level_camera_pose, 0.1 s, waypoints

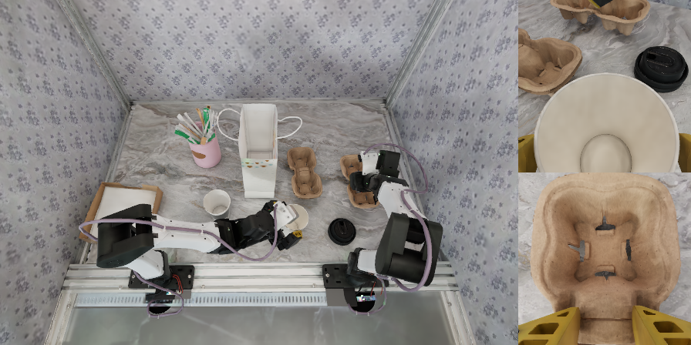R 347 883 480, -4 82 56, 100 -2 9, 33. L 86 837 312, 75 49 45, 51 1 -86, 85. Camera 952, -1 87 50, 100 1 0
R587721370496582556600498509033 L522709328575549545551501414085

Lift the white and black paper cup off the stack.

R586724369495583556599499510032 L523711328577544547552500414082
